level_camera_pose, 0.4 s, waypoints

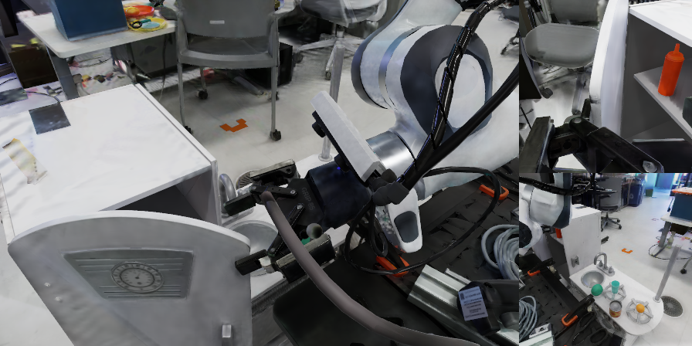R -34 330 273, -92 34 -20, -21 0 98, 88. Camera 685, 0 64 77, 100 0 0
R492583318408534480479500598088

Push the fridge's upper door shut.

R487583343406534492491500600088
